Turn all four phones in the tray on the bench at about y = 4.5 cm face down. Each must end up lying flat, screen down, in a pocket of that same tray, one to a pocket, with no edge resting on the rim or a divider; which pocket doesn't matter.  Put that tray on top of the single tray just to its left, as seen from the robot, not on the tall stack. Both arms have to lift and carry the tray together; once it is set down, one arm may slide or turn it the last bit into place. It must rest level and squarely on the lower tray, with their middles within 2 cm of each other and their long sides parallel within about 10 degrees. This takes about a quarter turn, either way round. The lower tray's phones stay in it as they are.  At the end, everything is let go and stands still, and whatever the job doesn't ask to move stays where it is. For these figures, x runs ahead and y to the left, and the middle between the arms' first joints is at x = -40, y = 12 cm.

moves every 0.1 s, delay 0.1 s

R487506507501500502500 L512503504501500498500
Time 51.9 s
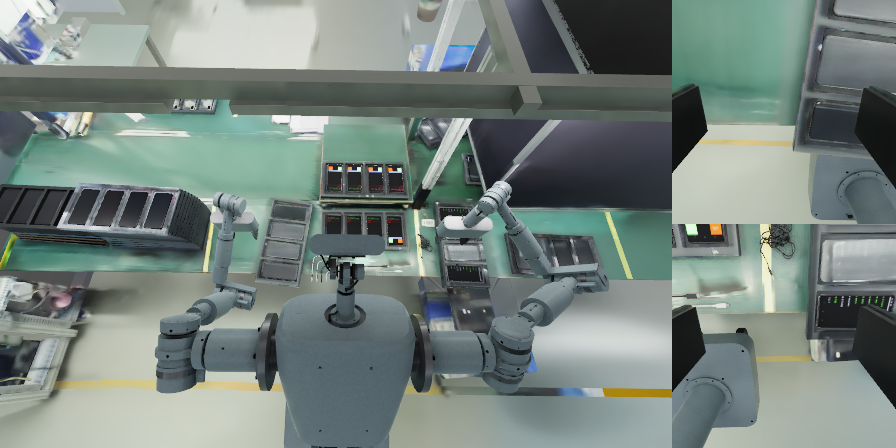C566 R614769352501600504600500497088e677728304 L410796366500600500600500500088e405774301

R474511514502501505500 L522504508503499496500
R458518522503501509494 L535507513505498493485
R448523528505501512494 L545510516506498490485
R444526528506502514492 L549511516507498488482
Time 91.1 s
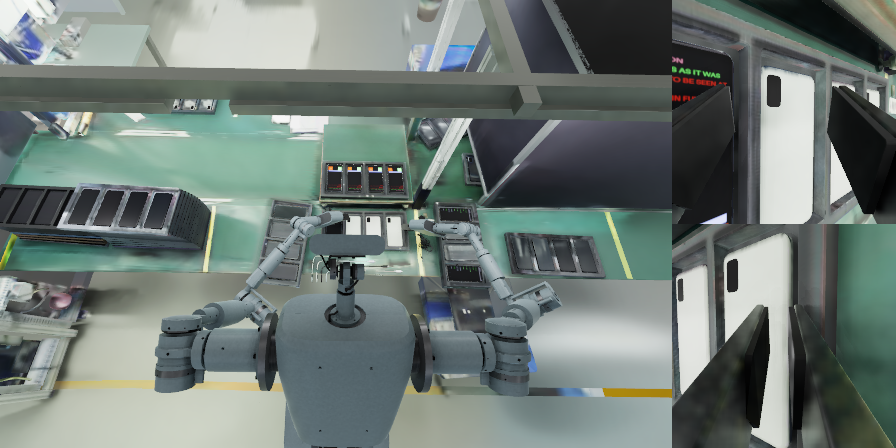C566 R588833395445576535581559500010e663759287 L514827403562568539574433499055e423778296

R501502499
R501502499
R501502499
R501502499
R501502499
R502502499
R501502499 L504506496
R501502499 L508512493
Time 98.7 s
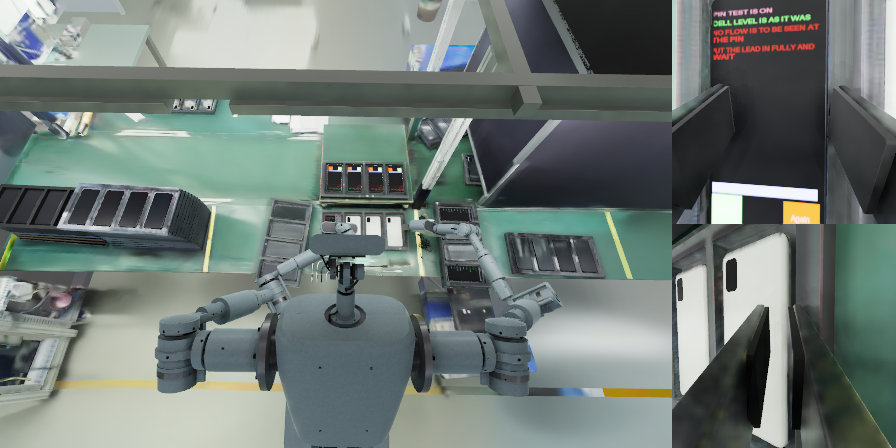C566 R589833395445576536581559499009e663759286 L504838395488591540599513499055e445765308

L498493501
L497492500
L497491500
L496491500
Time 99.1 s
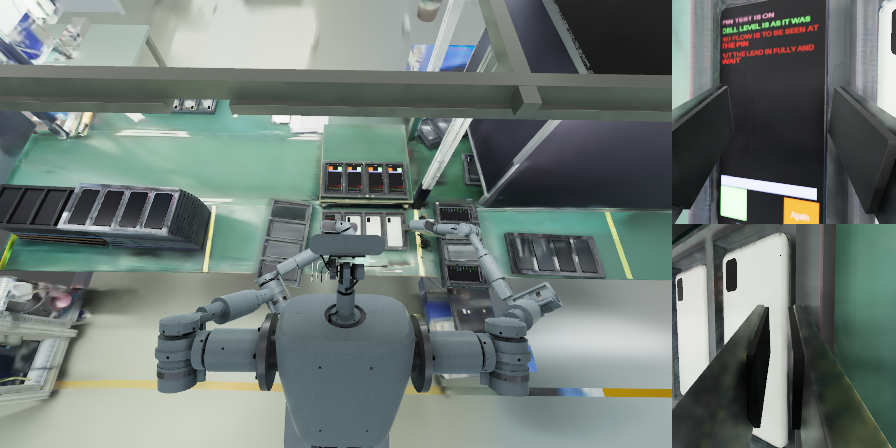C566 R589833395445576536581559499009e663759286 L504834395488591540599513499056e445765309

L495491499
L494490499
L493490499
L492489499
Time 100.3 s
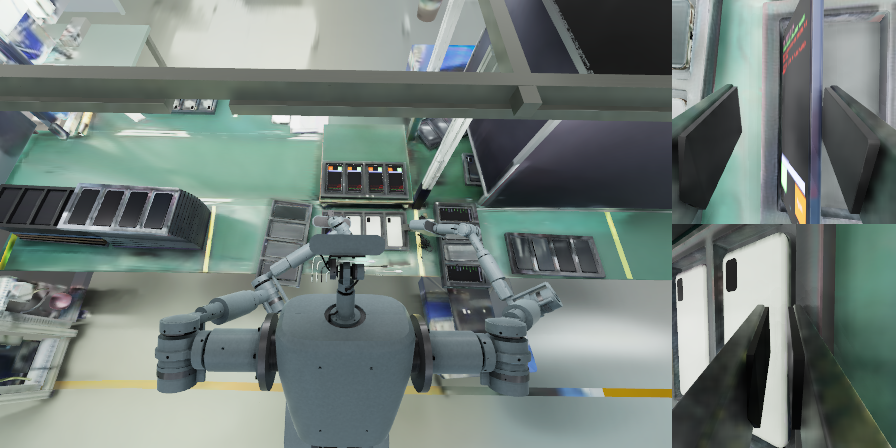C566 R589833395445576536581559499009e663759286 L495823395486591539599515499045e440767308

L501505501500500500483
L503505500500500500479
L504505500500500500483
L502503500500500500482
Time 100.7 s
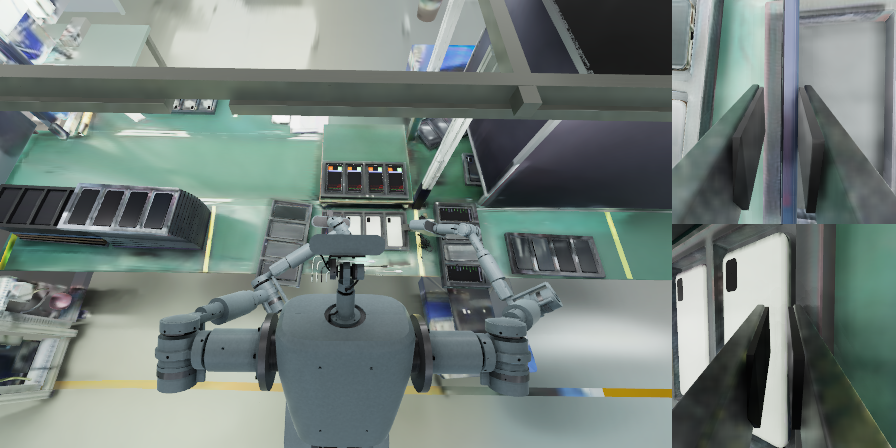C566 R589833395445576536581559499009e663759286 L494825395486591539599515499016e440767308

L500501500500500500487
L499501500500500501492
L499500500500500501493
L500500501500500500493
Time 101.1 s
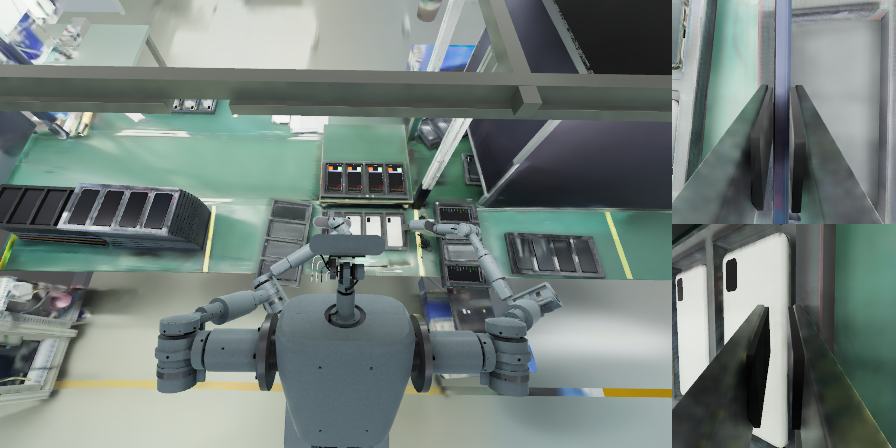C566 R589833395445576536581559499009e663759286 L495825395486591539599515499008e440767308

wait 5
L501498500500500497493
L502496500500500494493
L508497500500500490493
L515498500500500487493
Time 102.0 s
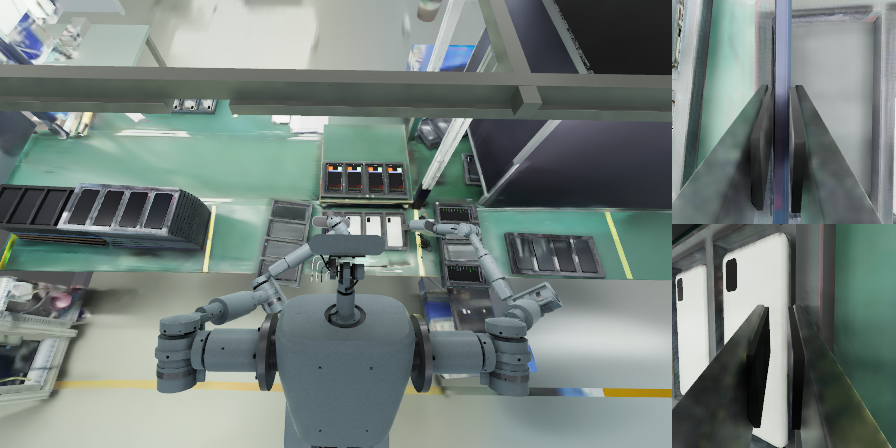C566 R589833395445576536581559499009e663759286 L496824395492592539600509499008e439768307

L520499499500500485493
L523500499500500484493
L520502499500499485493e488506495
L517502500500499486493e485506497
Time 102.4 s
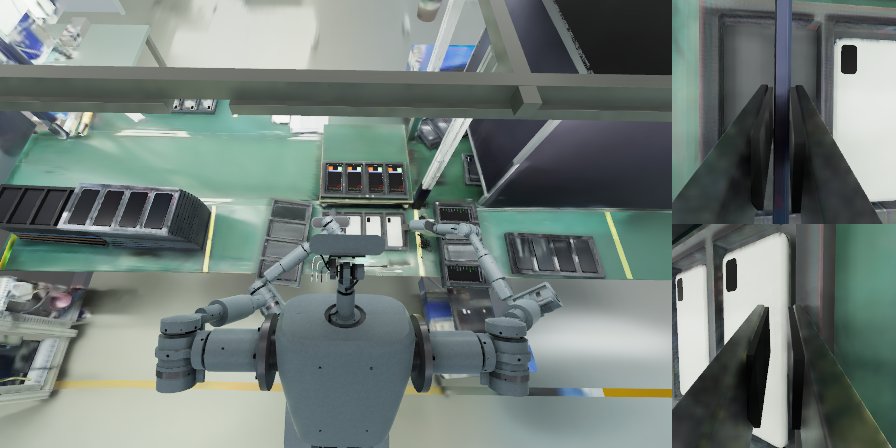C566 R589833395445576536581559499009e663759286 L505824395513591539599487499008e436772303

L510503500500500490506
L506504500500500492500
L502501500500500496514
L498499499500500499514
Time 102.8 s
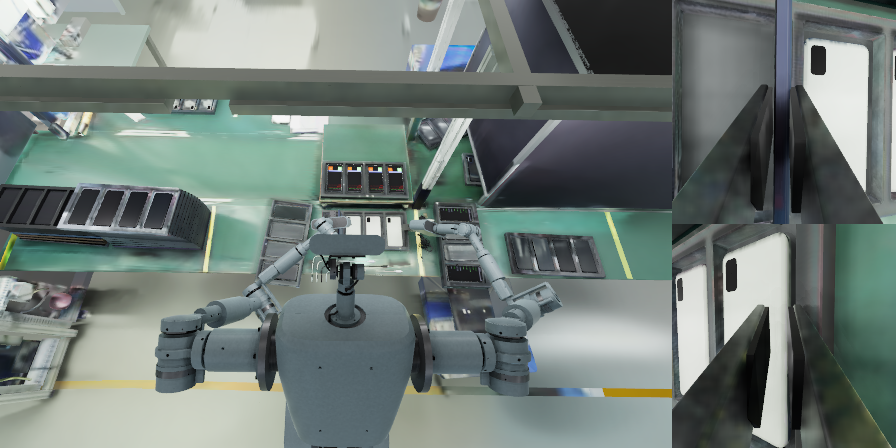C566 R589833395445576536581559499009e663759286 L509825395525589539596473499013e431774301

R498493498 L496502500500500502525e494498506
R495485497 L494506500500500504520e494497508
R485481495501501497500 L492510501500500506518
R474478493503501494500 L492513500500500507513
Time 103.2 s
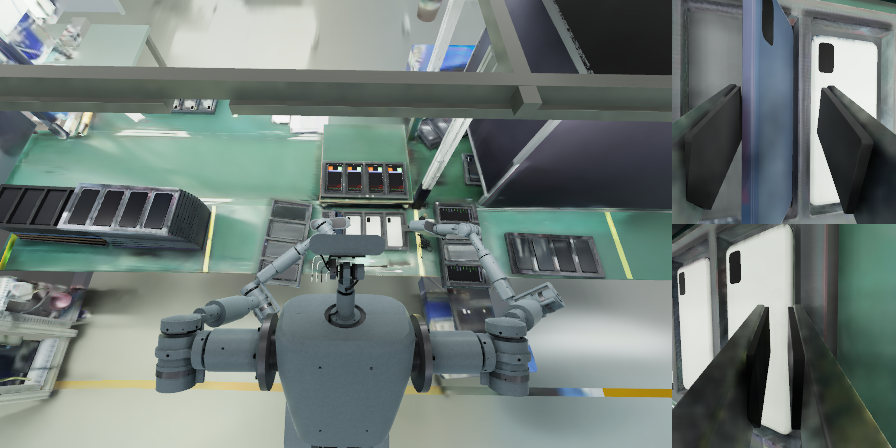C566 R588831392447577535582557498009e664758286 L507827395522589539597476499047e430773303

R468481490505500489506 L490517500500500507500
R466486490507501485506 L490520500500500506500
R463489490508501484506 L490514501500500503500
R462490490508501483505 L491507500
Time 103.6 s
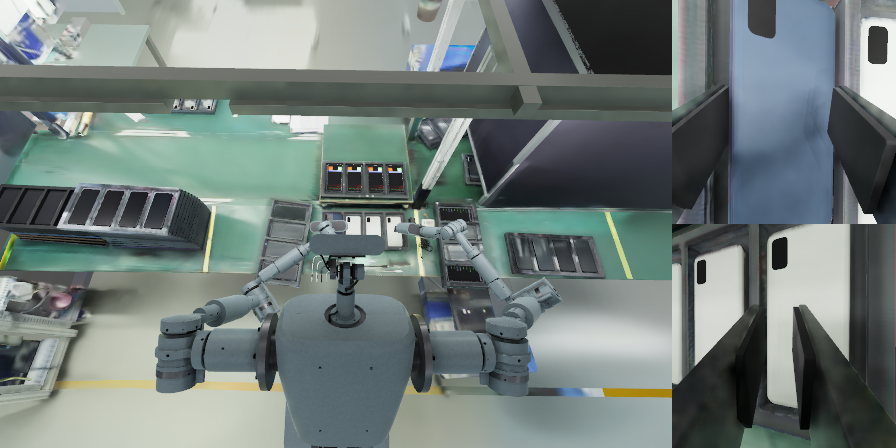C566 R576825388463583542591540500016e661759289 L503834395513591539599486499055e430773303

R461492490508502482506 L493499500
R460494490508502483505 L494494500
R458497489508501485505 L491487505502500503493
R458499489507501485500 L489483509503500506493
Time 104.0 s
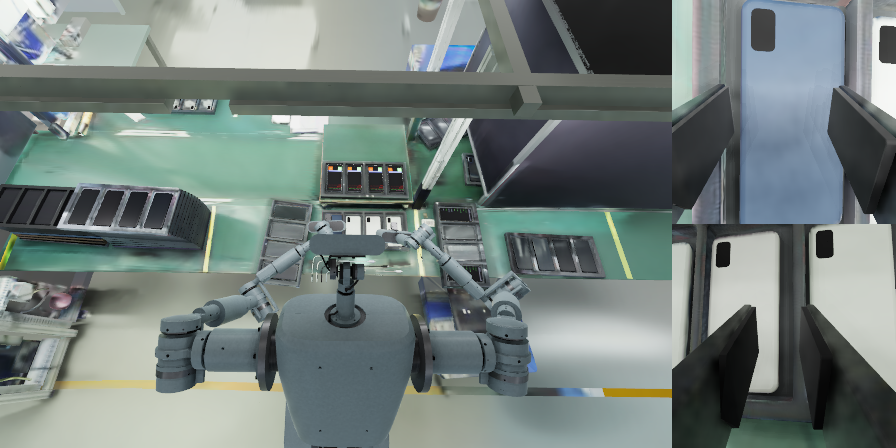C566 R562824384488585552599514500025e643767294 L500833395513591539599486499053e428773303

R459503488504501490500 L486486514505500507487
R459506488503500495500 L483492516506500508489
R469511491501500497500 L484499514504500506492
R475513492 L487503512503500504494
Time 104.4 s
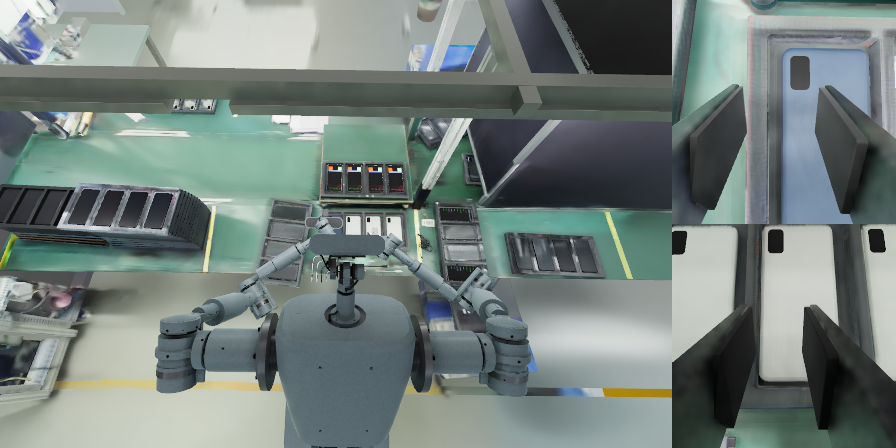C566 R546825380500582557600500499027e624773296 L494829400504589545600497498038e427772306

R485513495 L491506507e504502496
R493513497 L496508503e506503494
R498507499 L500505500
R499502500
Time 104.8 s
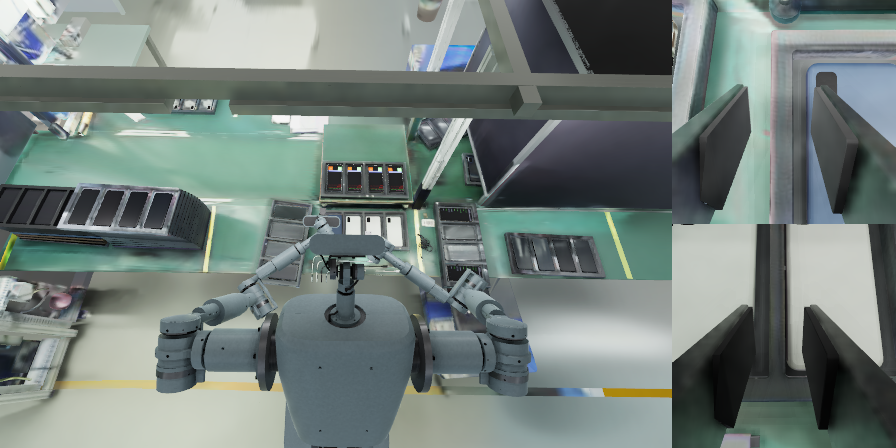C566 R541830378501582557600499499027e619775295 L490831403501588548600500498035e427772305

hold
hold
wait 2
R499505499 L501506501
R498510498 L502512502499499500500
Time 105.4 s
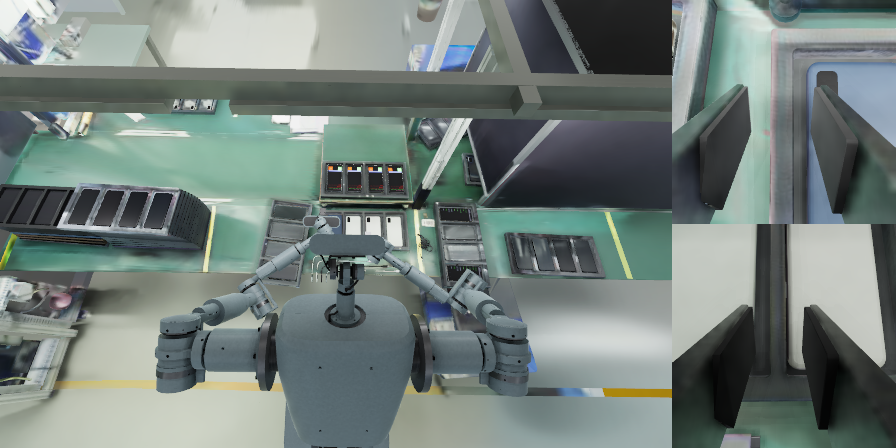C566 R541831378501582557600499499027e619775295 L490831404501588548600500498035e427772305

R499512499 L501513501
R500512500 L500510500
R500508500 L500506500
R500504499 L500504500
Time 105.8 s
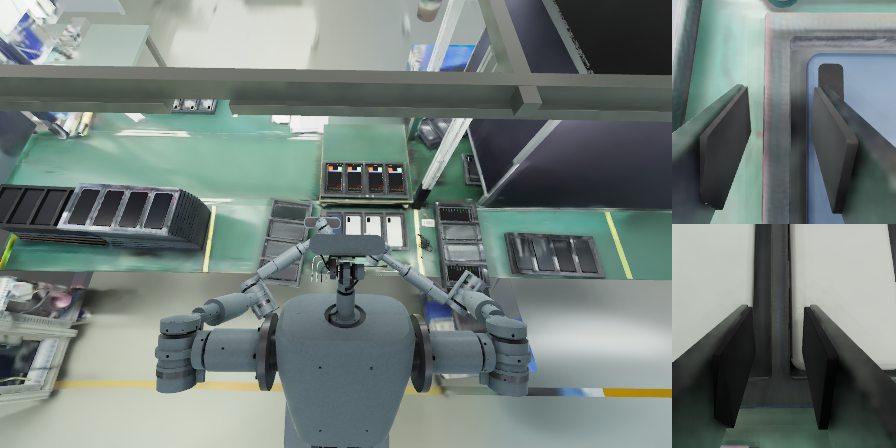C566 R541835378501582557600500499027e618775294 L491836404500588547600500499035e428772305

R500501499500500500473 L500502500500500500465
R500500500500500500473 L500500500500500500465
R501500500500500500489 L499500500500500500483
R500500500500500500490 L500500500500500500485
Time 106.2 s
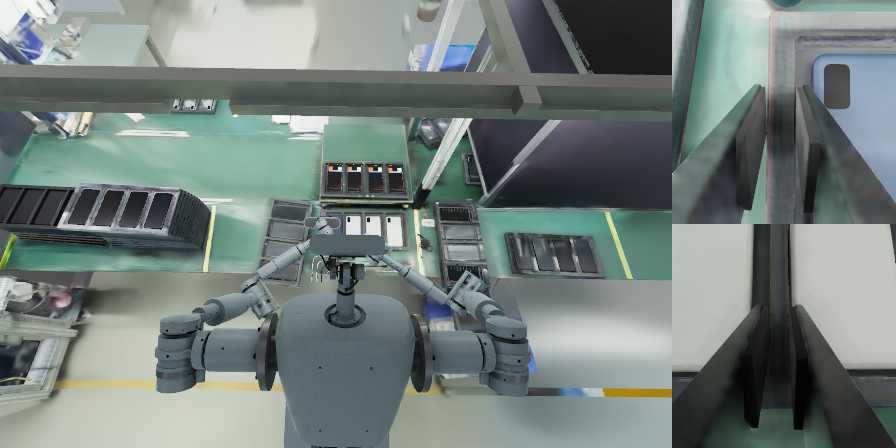C566 R541836378501582557600499499011e618775294 L490836404500588547600501499016e428772305

R500501500500500500490 L500500500500500500485
R499500500 L501500500500500500485
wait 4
R500495500501500500490 L500496500501500500490
R500489500502500500490 L500491500502500500490
R500481499 L500483498
R500476497 L500476497
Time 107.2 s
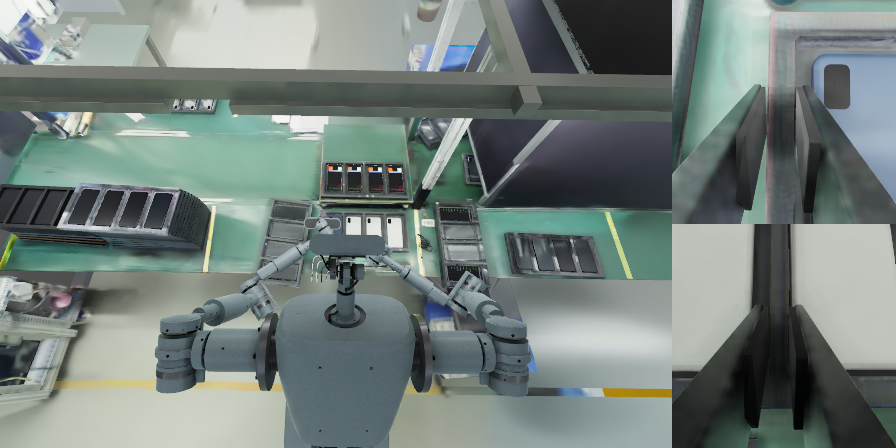C566 R541834376502582558600499498011e619775294 L490835403500588547600501499016e428772305

R494474494501496500490 L493475489501497499490
R489475491501493500490 L486476480501494499490
R482486486500490500490 L475488466500489499490
R476496481500487500490 L468497456500487500490
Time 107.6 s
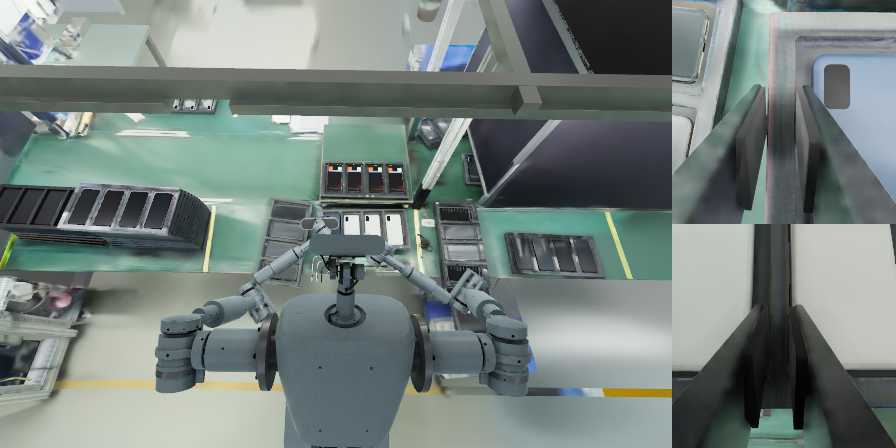C566 R538824373498581558600499505011e620774295 L486825397497588548600501505016e425775300

R475500479500485500490 L467501451500486500490
R475500481500485500490 L468501452500485499490
R475499483500485500490 L469501453500485499490
R474499483500485500490 L470502452500485500490
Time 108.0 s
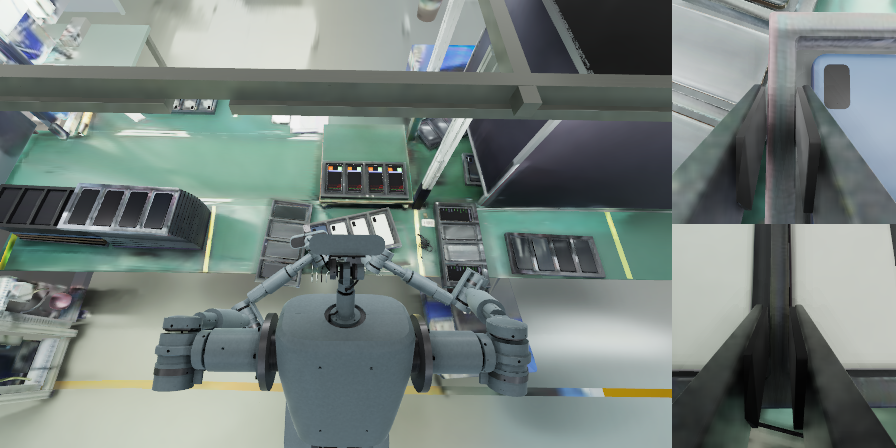C566 R527824365485581556597500526011e622774296 L471824377487588546597501526016e420783285

R474499483500485500490 L472501453500485500490
R474500484501485500490 L473501454500485499490
R473500486501485500490 L474501455500485499490
R472499487500485499490 L475501455500485500490e502506458
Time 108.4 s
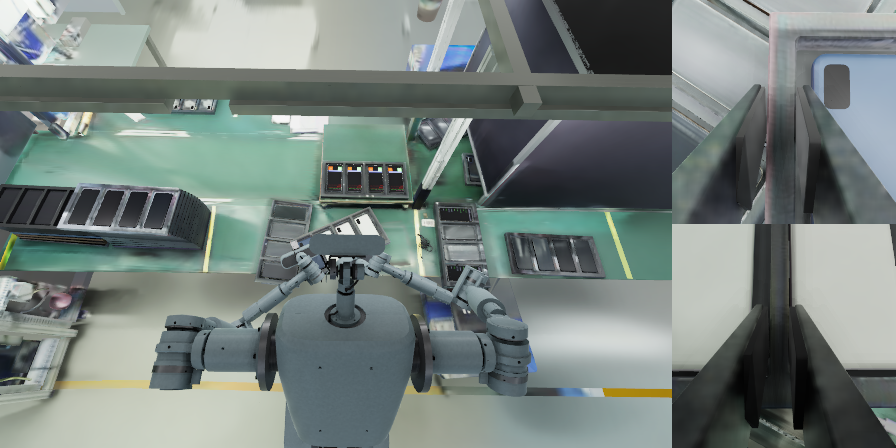C566 R517824359474581552590500544011e622773298 L460824360478587543590501544016e418787271

R471499489500485499490 L476501458500484500490e505504459
R471499491501484500490 L477501459500484499490
R470499493500484500490 L479501461500484499490
R469499495500484500490 L479501463500484500490
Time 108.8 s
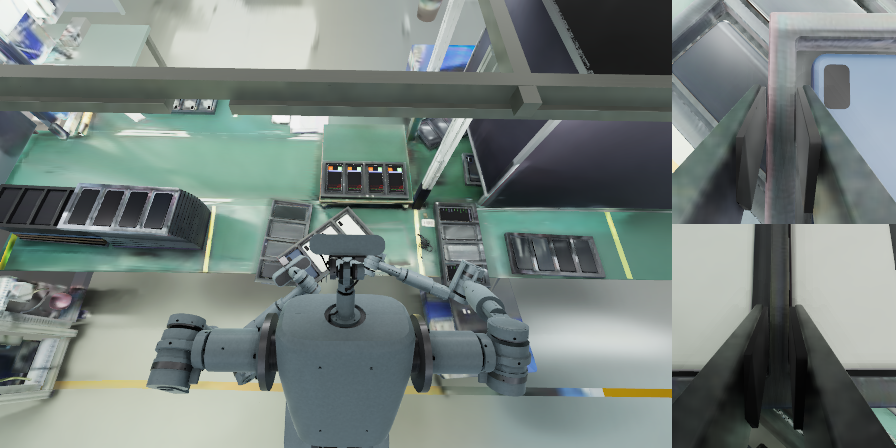C566 R504824354462582544576500565011e619770303 L448825340468587536575501566016e419788253

R469498498501484500490 L481501466500484500490
R468498499500484500490 L482500468500483499490
R467499504500483500490 L483500474500483499490
R467499509501484500490 L484500479500483500490
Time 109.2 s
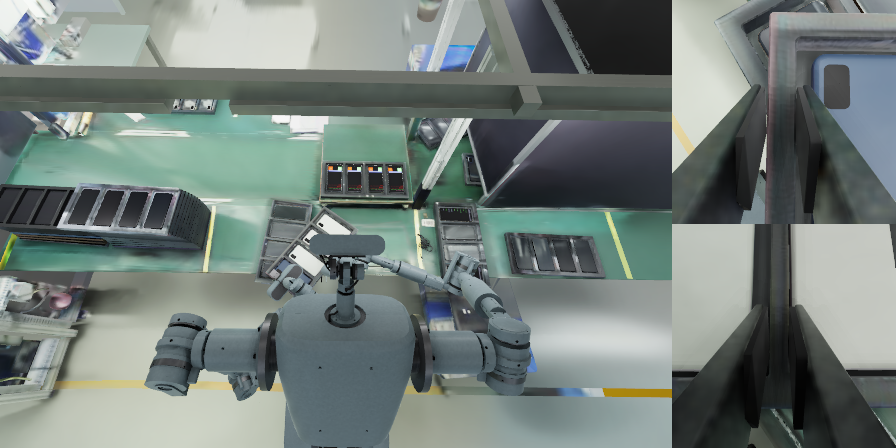C566 R490825353453582533558500582011e613766310 L440825326460588527557501582016e420788243

R466498514501484500490 L486500485500483500490
R465498516500484500490 L487500489500484500490
R465498518500484500490 L488500494501484500490
R465498519500484500490 L489500496501484500490e503501511
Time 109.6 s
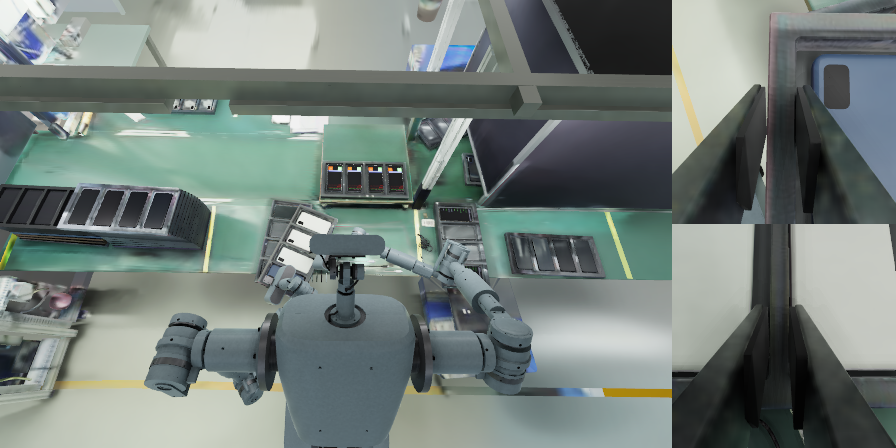C566 R476825358446582521536500593011e603759318 L434825320454587516536501593016e425787240

R466500522500484500490 L490502501500484500490e501502518
R466503525500486500490 L490503508500485500490
R476503526500490501490 L494503516501490500490
R485503526500494501490 L497504521501494500490e496502527
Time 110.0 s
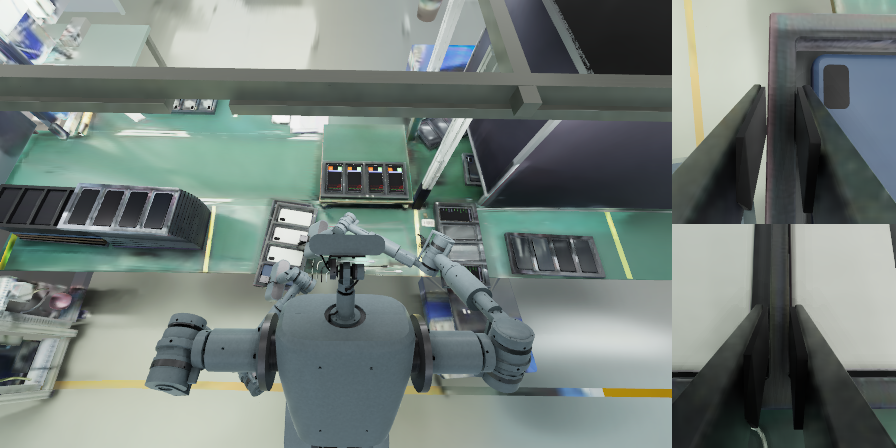C566 R463826368443582508515500599011e587752323 L430826321452588506515501599016e427787246

R493502522 L498502520e490502528
R497499516 L498499519
R499503508 L500504510
R499509502 L500510503
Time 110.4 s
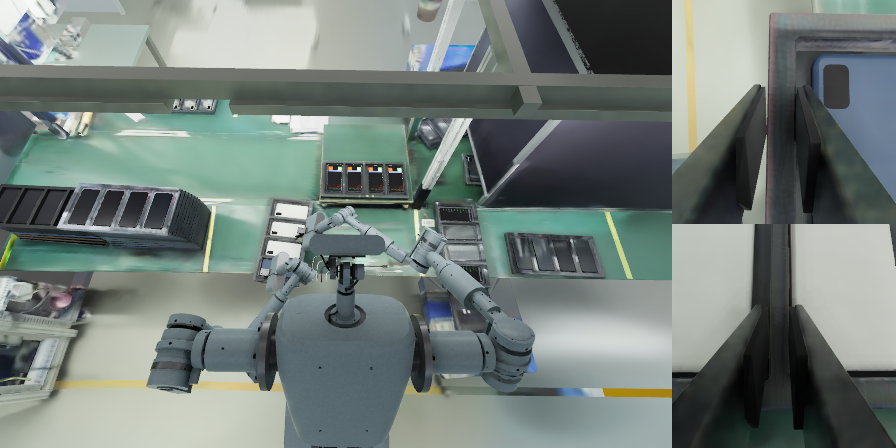C566 R461827376442581506511500599011e579748324 L429827328452588505511501599016e426788254

R499506500 L499507500e489501505
Le490501506
L499499502
hold
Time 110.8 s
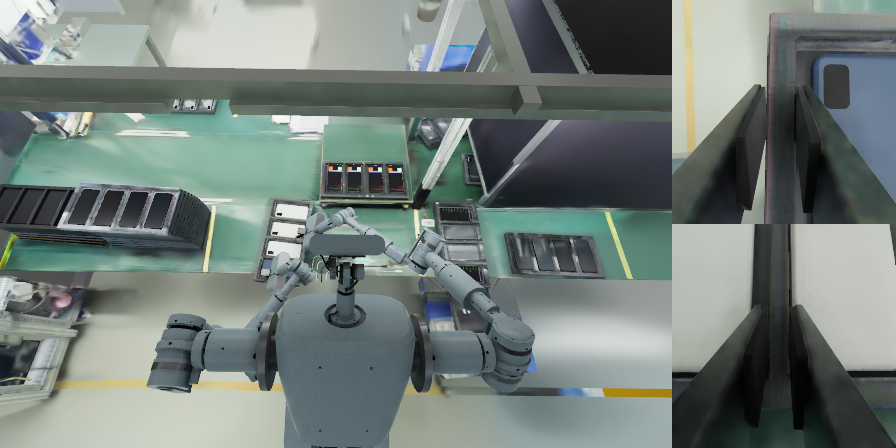C566 R461829376442581506511500599011e577748323 L430830329452588505511501599016e424788255

hold
R499503500500500499490 L500503500
R499508500 L500506500500500498490
R500505500500500499520 L500504500500500498520
R500501499500500499520 L500500500500500500520e490501507
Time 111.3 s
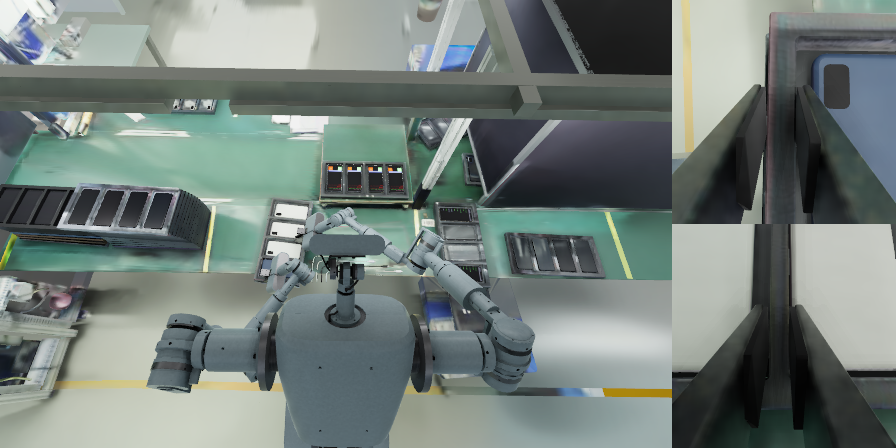C566 R460830377443582506511500599015e576747323 L429831329453588505511500599020e423788255

R500498500500500500511 L500497500500500500512e489501510
R501496500 L499494501
R501488500 L500487500
R501480500 L500480500
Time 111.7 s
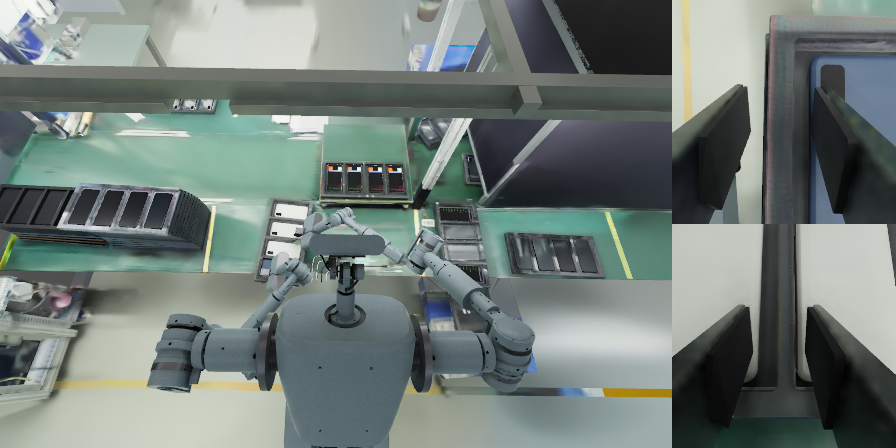C566 R458827376442581506510500599030e577747324 L429829329453588505510500599035e420788257

R518472495 L493470498
R534467490 L486463495e489500514
R548471487 L481464494e485500514
R553474484 L477466494
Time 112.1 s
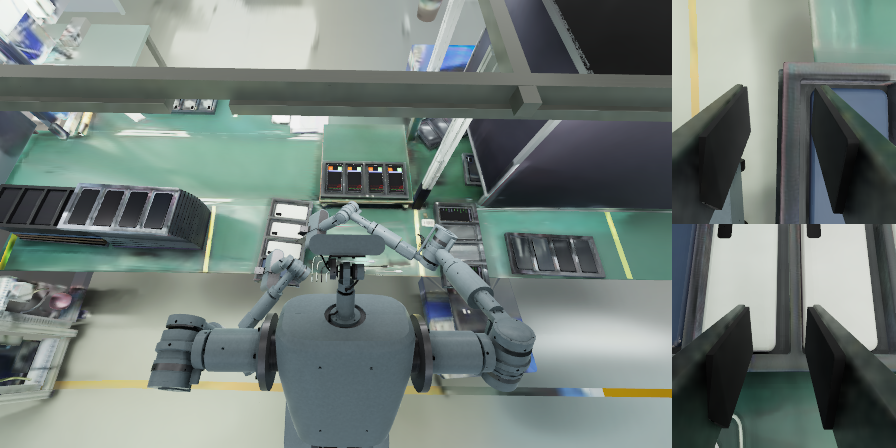C566 R467814372441581506510501599030e590748327 L425816327453588505510500599035e418788261

R550485485 L479477493
R544493488 L482487494
R526499494 L490495496
R508501499 L497499499
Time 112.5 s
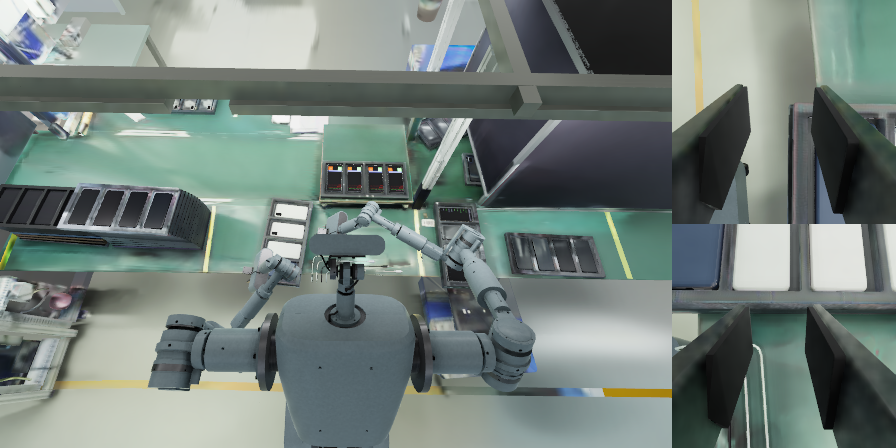C566 R484808367442581506510500599030e611749328 L418807325453588505511499599035e413788263

hold
hold
hold
hold
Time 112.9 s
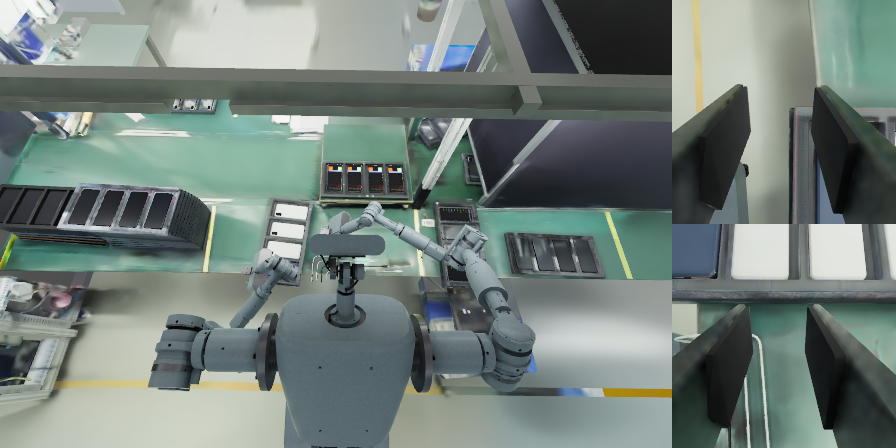C566 R487808367442581506511500599030e613749328 L417807325453588506510499599035e413788263

hold
hold
hold
hold
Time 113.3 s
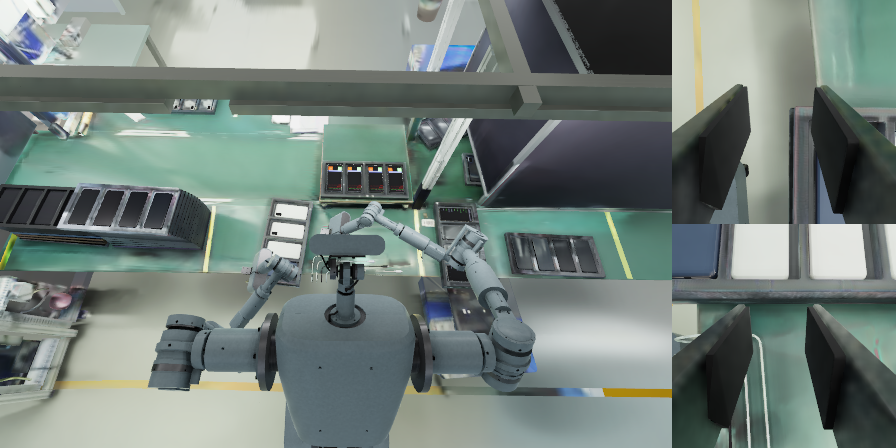C566 R487808367442581506511500599030e613749328 L417807325453588506510499599035e413788263

hold
hold
hold
hold
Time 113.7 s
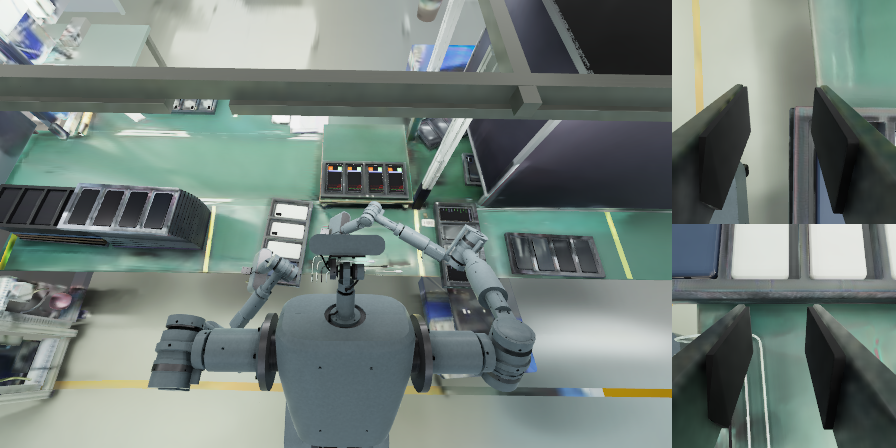C566 R487808366442581506511500599030e613749328 L417807325453588506510499599035e413788263

done
